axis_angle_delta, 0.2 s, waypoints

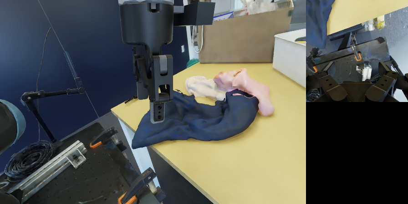R 400 -146 224, -22 6 -97, -27 -96 0, 85. Camera 303 -361 362, 39 78 -49, 81 -54 -23

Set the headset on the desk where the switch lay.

position: -12.0 0.0 1.0; rotation: 0.24 0.89 0.39 10.5; gripper: 8.5
